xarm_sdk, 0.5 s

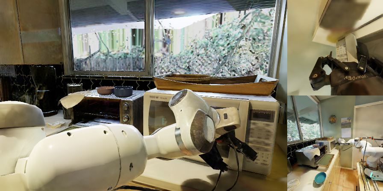R 695 -639 124, 55 -53 -64, 72 70 4, 88. Camera 27 -604 434, 86 47 -18, 48 -88 -1
arm.set_servo_cartesian([695.3, -638.7, 123.6, 176.7, 50.1, 131.7])
arm.set_gripper_position(849)

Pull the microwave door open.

arm.set_servo_cartesian([658.5, -649.4, 123.5, 179.8, 49.5, 129.6])
arm.set_gripper_position(848)
